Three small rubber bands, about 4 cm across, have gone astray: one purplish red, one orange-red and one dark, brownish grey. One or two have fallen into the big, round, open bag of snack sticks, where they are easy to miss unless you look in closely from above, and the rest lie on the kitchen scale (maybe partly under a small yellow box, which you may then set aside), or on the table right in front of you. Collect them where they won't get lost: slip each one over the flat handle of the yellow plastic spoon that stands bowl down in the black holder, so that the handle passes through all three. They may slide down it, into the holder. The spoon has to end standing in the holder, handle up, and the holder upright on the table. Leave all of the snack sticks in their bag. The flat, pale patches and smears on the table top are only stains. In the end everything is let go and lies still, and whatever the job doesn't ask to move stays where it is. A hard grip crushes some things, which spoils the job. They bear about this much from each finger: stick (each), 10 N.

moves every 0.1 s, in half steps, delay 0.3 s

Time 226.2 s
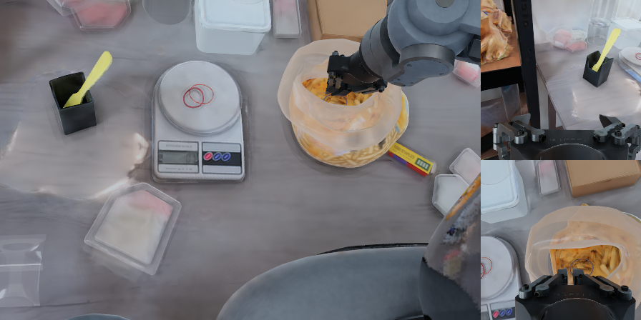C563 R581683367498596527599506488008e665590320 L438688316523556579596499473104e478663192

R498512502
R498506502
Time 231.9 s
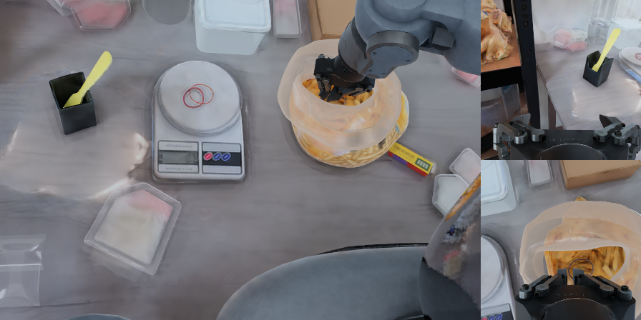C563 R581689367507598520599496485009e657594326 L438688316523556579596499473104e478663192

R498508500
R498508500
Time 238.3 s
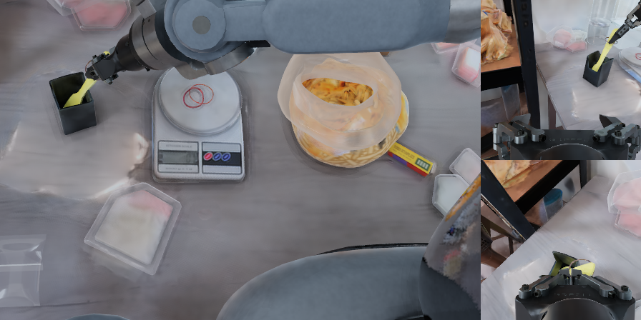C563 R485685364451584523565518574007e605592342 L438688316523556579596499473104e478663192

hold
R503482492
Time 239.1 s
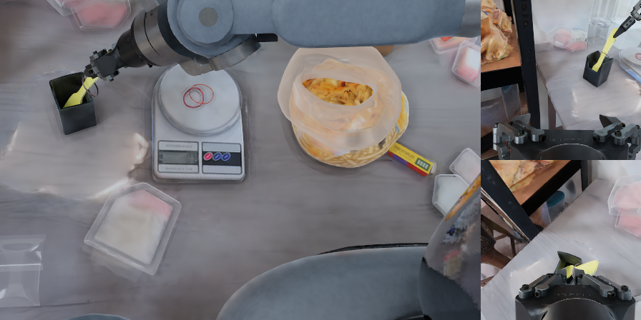C563 R486679361452584523566518573010e607588342 L438688316523556579596499473104e478663192

R502496502
hold
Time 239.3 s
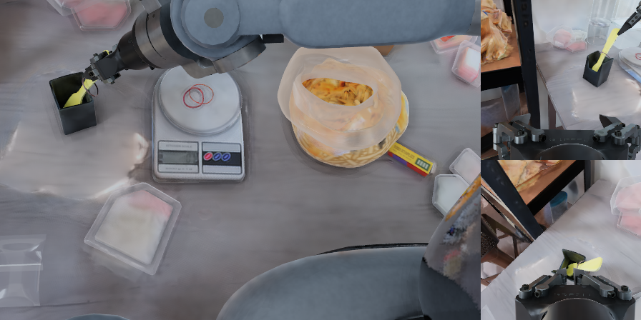C563 R486677359451584523565518574010e608587342 L438688316523556579596499473104e478663192

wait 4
R551530511499504490500e516494498
R666590527497512465500e555480494
R761630529493520449500e582472489
R725600510494516457500e570476488
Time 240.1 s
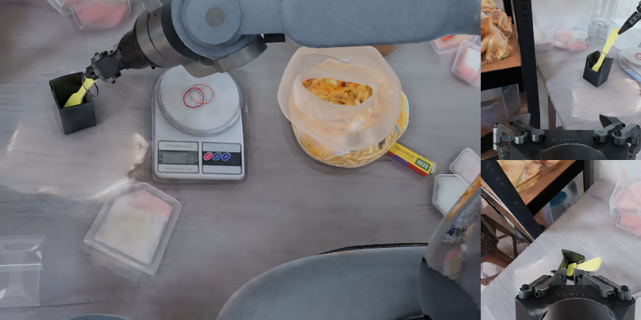C563 R486676359451584523565518574010e608587342 L438688316523556579596499473104e478663192

R604542494497506481500e531488494
R517506492
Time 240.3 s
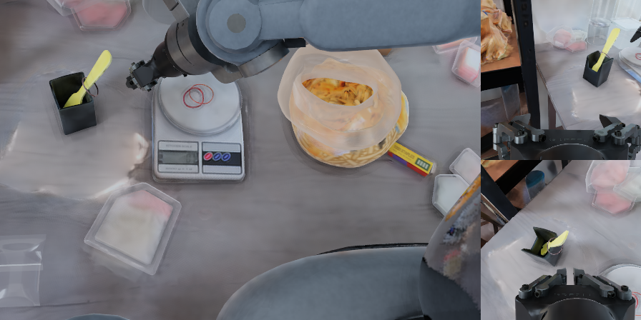C563 R501684362462589524570511571010e613585341 L438688316523556579596499473104e478663192

hold
hold
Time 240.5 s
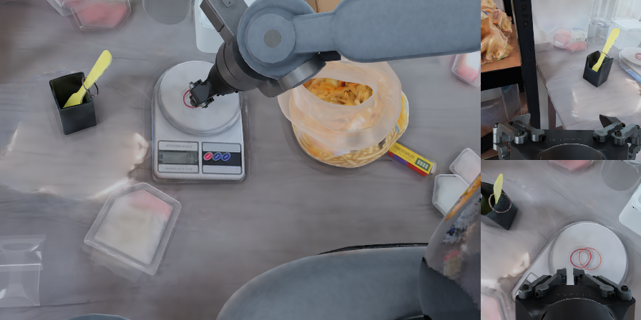C563 R528696363480595524576500565010e621582340 L438688316523556579596499473104e478663192

hold
R486512514
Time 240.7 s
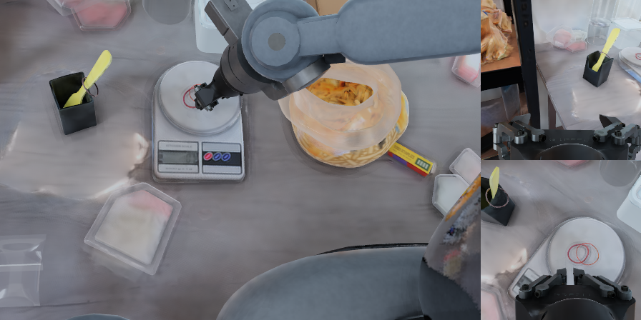C563 R529696363480595524576500565010e622582340 L438688316523556579596499473104e478663192

R471524530
R473532533
R482536526
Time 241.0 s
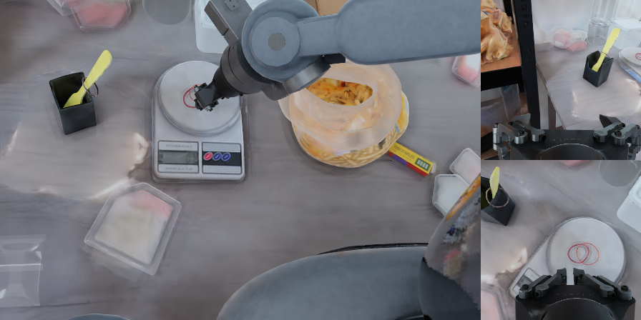C563 R529696363480595523576500565010e621582340 L438688316523556579596499473104e478663192

R492532513
R499528504
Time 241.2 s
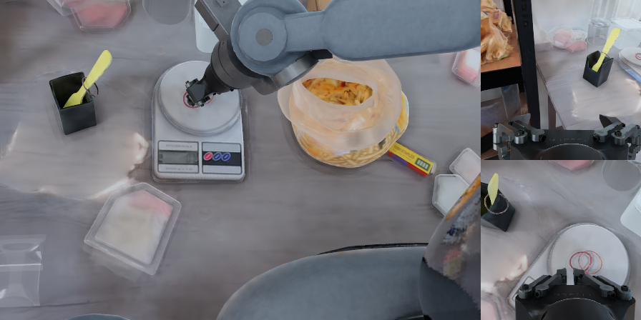C563 R526698365480595523576500565010e619583340 L438688316523556579596499473104e478663192

R500520500
R500514500
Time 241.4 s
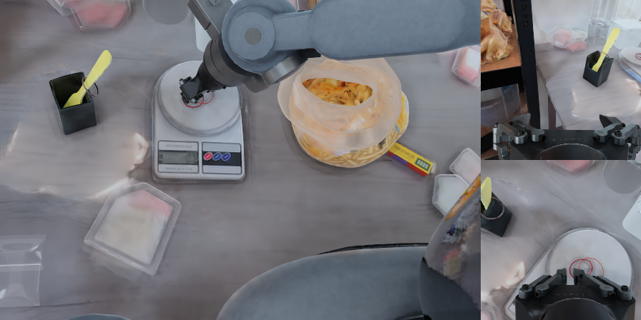C563 R524701368480595524576500565010e616586341 L438688316523556579596499473104e478663192

R498508500
R500506500
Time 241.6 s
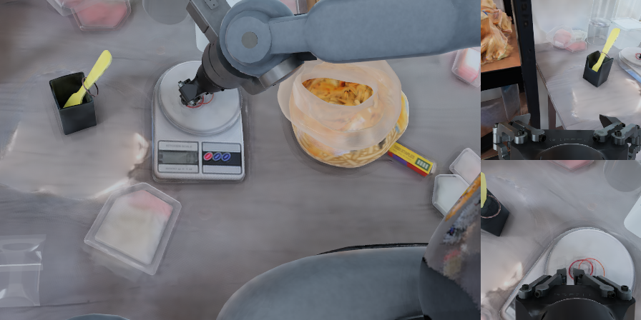C563 R524704369480595523576500565010e615588341 L438688316523556579596499473104e478663192

R500506500
R500504500
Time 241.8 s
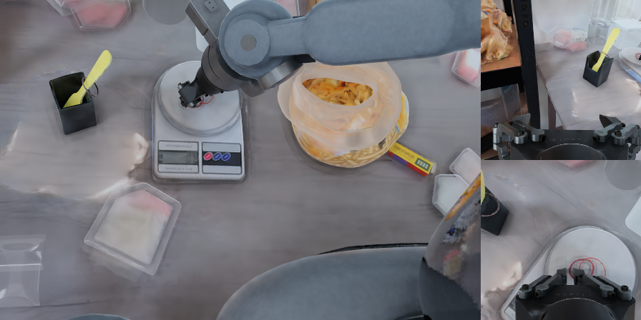C563 R524705369480595523576500565010e615588341 L438688316523556579596499473104e478663192

R500504500
R500504500
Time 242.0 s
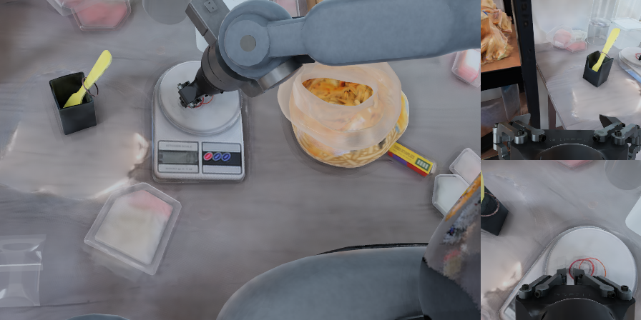C563 R524705369480595523576500565010e615588341 L438688316523556579596499473104e478663192

R500504500
R500502498498500498490
R500500498498500498490
R498482498
R498462500
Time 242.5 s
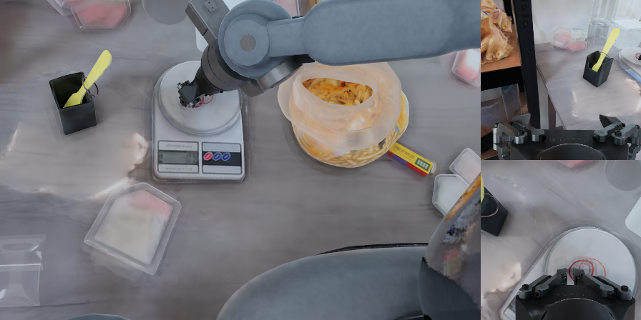C563 R524705369480595523576500565008e615588342 L438688316523556579596499473104e478663192

R492450501
R488454500
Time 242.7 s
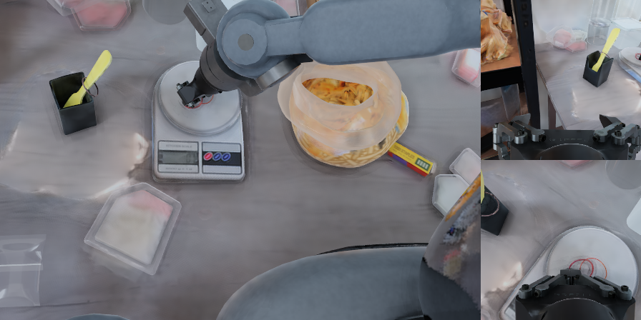C563 R524705368481596523576500565002e614588341 L438688316523556579596499473104e478663192

R492472499
R496488499
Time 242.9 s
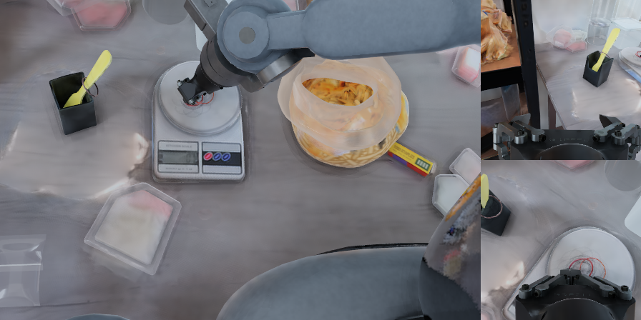C563 R524702368481596523576500565002e615586341 L438688316523556579596499473104e478663192

R500496498
hold
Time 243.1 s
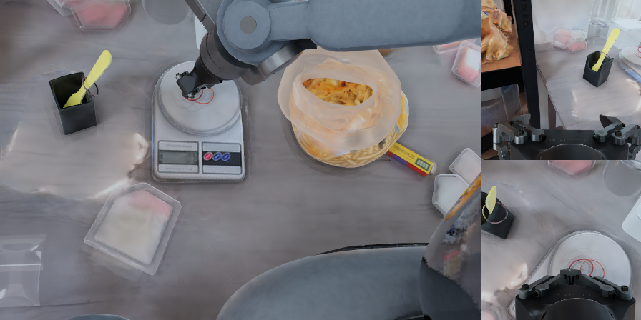C563 R523698368481596523576500565002e615584341 L438688316523556579596499473104e478663192

hold
hold
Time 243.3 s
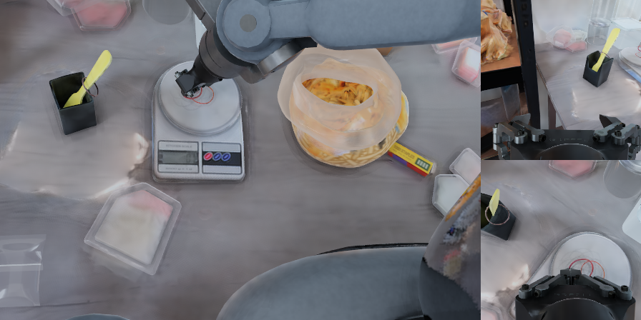C563 R522697368481595523576500565002e615584341 L438688316523556579596499473104e478663192

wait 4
R445460486503492519500e510496499
R351374457507480551500e521488495
R334344442506478557500e521486495
R416410464504488529500e510492497
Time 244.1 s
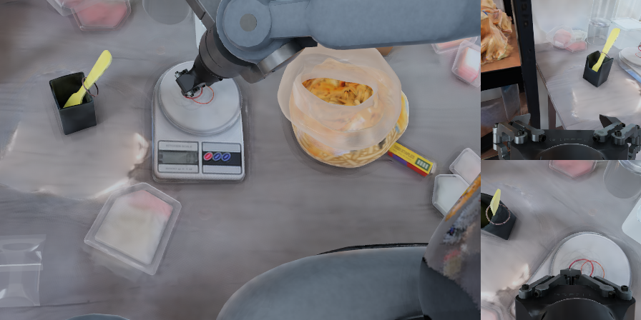C563 R520696368479595523575501566002e615583341 L438688316523556579596499473104e478663192

R485484490501496506500
hold
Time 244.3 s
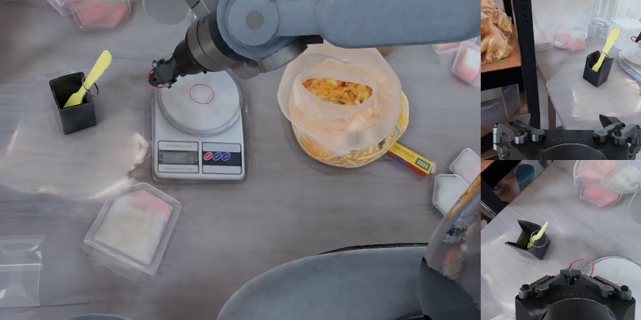C563 R508686365464590523571510570002e617582340 L438688316523556579596499473104e478663192

hold
R500504500
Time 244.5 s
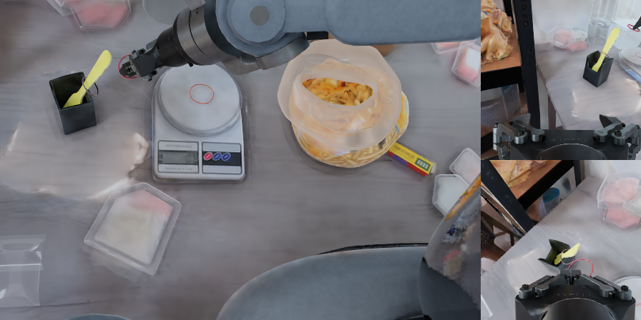C563 R497675360451584522565518574002e618581340 L438688316523556579596499473104e478663192

R500504500
hold
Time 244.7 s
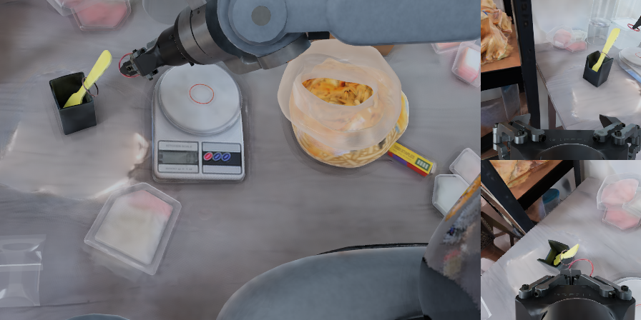C563 R497675361451584523565518574002e618581340 L438688316523556579596499473104e478663192

hold
hold
hold
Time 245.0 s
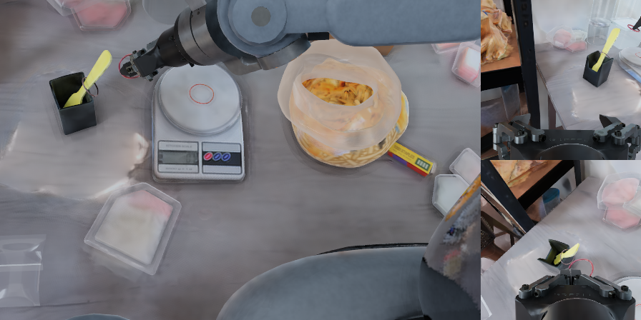C563 R497675360451584522565518574002e618581340 L438688316523556579596499473104e478663192

R481492518
R463482533
R457492530
R460510523
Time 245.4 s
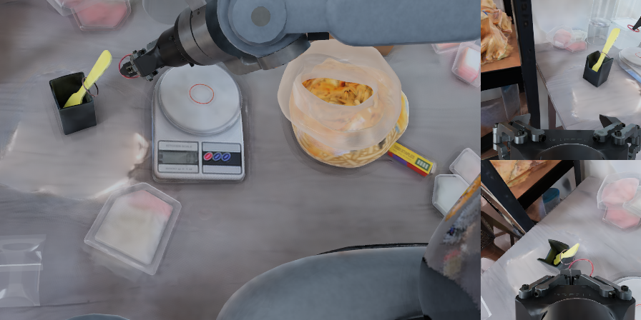C563 R497675361451584522565518574002e617581340 L438688316523556579596499473104e478663192

R471530504
R478538495
